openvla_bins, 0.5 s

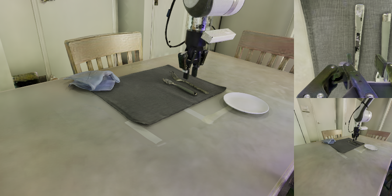R 166 -88 766, -5 88 48, -79 26 -55, 44. Camera 330, 5 -88 -48

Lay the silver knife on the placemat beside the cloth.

126 136 137 128 128 128 127
